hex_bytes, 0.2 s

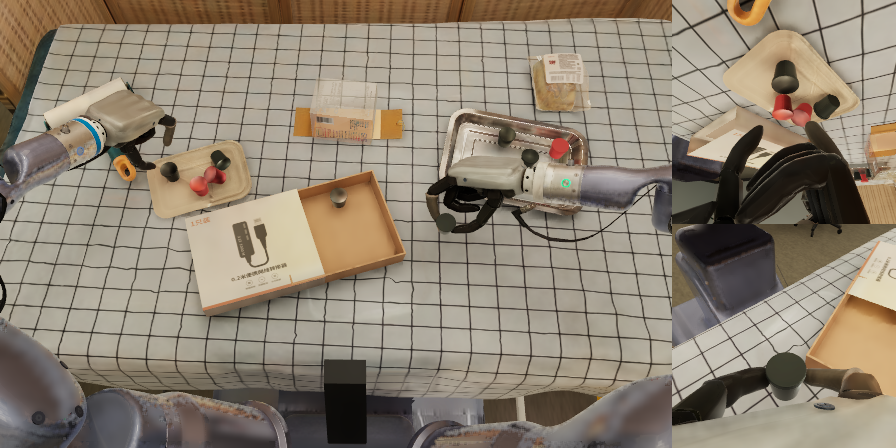R 159 762 342, -53 58 -61, -76 0 65, 24, tips -1 97 112, -16 120 140, -25 79 102, -36 79 79, -53 78 71. L -312 773 483, 52 82 -24, 43 0 91, 39, tips 35 90 118, 61 123 134, 54 77 86, 61 79 67, 72 81 52. Camera 860, -1 91 41, 100 2 0

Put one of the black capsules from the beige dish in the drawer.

800800800800800800FFF80080080080080080080080080080080080080080080080D8047FE80E80C7FF88F800800800800800800800800800800800800800800800
